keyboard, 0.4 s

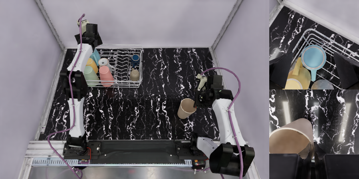R 324 822 379, -9 90 42, 100 8 3, 5. L -297 773 791, -42 54 73, 87 0 50, 86. Camera 952, -1 86 50, 100 1 0

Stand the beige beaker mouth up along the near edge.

R> r1 x5 L> r1
